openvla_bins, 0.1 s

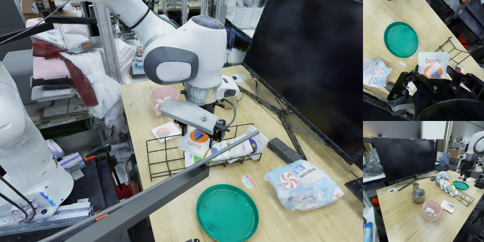R 48 59 672, -2 74 67, -85 -36 38, 87. Camera 667, 0 -75 -66

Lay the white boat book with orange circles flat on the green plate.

138 142 117 128 125 126 217
